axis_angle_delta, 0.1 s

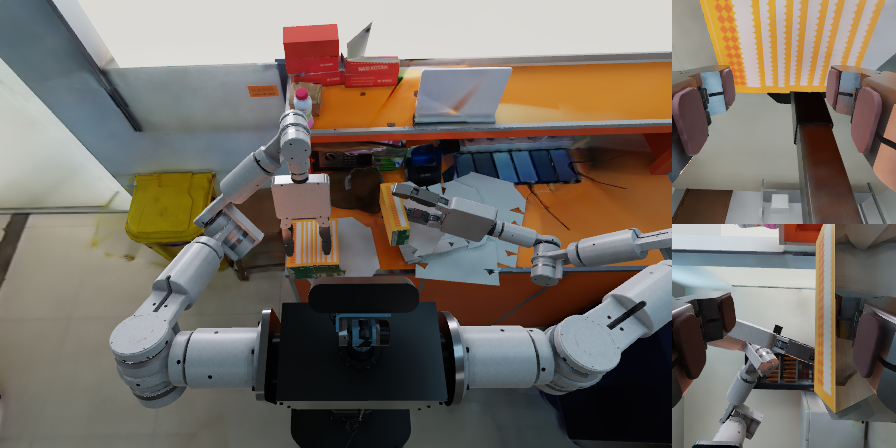R 482 -128 285, 33 94 1, 1 1 -100, 101. L 377 137 160, -31 0 -95, 1 -100 0, 102. Camera -125 28 1280, 47 2 -88, 0 -100 -2

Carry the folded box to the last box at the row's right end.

right position: -0.4 1.1 -0.1; rotation: 0.40 -0.07 0.91 0.2; gripper: 10.0
left position: 0.0 0.0 0.0; rotation: -0.61 -0.16 -0.77 0.1
